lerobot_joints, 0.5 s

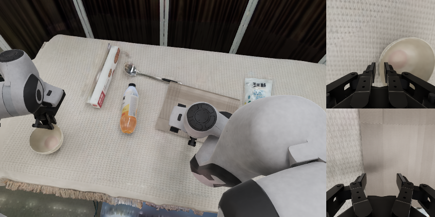R joints 50 15 -31 -150 -42 178 -62, 442 -77 63, 30 -6 -95, 94 -17 31, 56. L joints 16 14 11 -142 6 146 66, 383 463 61, -18 2 -98, -98 -2 18, 17. Camera 104 -4 870, 44 7 -89, 15 -99 0
{"right_j1.pos": 49.6, "right_j2.pos": 15.3, "right_j3.pos": -30.9, "right_j4.pos": -149.8, "right_j5.pos": -41.9, "right_j6.pos": 177.9, "right_j7.pos": -62.1, "right_grip.pos": 66, "left_j1.pos": 15.8, "left_j2.pos": 13.6, "left_j3.pos": 11.0, "left_j4.pos": -141.6, "left_j5.pos": 5.6, "left_j6.pos": 146.1, "left_j7.pos": 65.9, "left_grip.pos": 20}

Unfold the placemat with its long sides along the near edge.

{"right_j1.pos": 49.8, "right_j2.pos": 15.3, "right_j3.pos": -31.0, "right_j4.pos": -149.7, "right_j5.pos": -42.3, "right_j6.pos": 177.9, "right_j7.pos": -61.1, "right_grip.pos": 66, "left_j1.pos": 17.1, "left_j2.pos": 14.6, "left_j3.pos": 10.2, "left_j4.pos": -139.9, "left_j5.pos": 3.8, "left_j6.pos": 144.6, "left_j7.pos": 69.1, "left_grip.pos": 53}
